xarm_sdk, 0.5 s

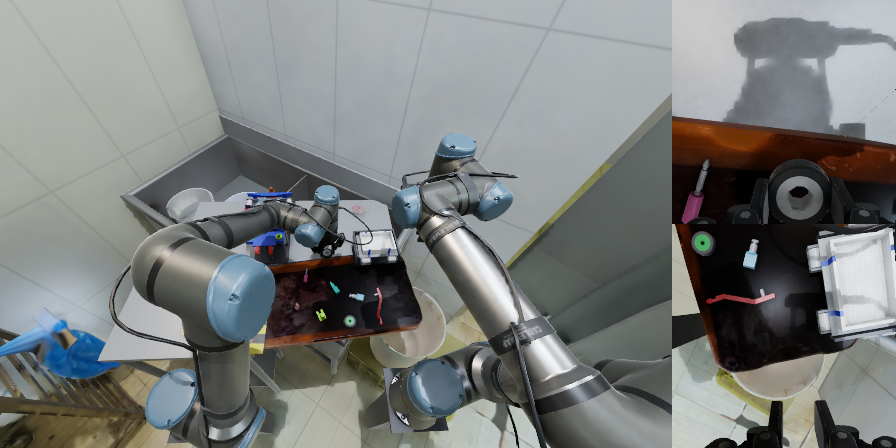R 378 -337 318, 0 0 -100, 99 -11 -1, 24. L 479 -54 78, 0 0 -100, 26 -97 0, 43. Camera -92 -51 951, 63 -4 -77, -4 -100 2
right.set_servo_cartesian([377.9, -337.0, 317.6, -179.7, -0.1, 83.8])
right.set_gripper_position(235)
left.set_servo_cartesian([479.1, -53.7, 77.6, -179.9, 0.0, 15.2])
left.set_gripper_position(420)

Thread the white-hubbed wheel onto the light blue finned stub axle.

right.set_servo_cartesian([377.7, -337.0, 318.1, -179.7, -0.1, 83.8])
right.set_gripper_position(232)
left.set_servo_cartesian([477.8, -56.3, 21.1, -179.5, 0.2, 14.9])
left.set_gripper_position(31)
